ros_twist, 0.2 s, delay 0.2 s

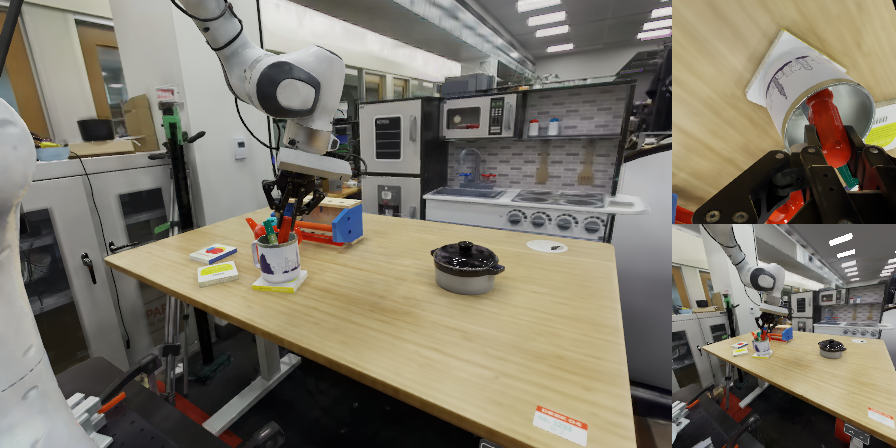R 504 81 143, -9 34 -94, -75 60 29, 24. Camera -20 -415 348, 79 55 -29, 55 -83 -6

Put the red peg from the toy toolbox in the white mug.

twist: {linear: {x: 0.000, y: 0.000, z: 0.000}, angular: {x: 0.00, y: 0.00, z: 0.00}}
gripper: {position: 0.000}
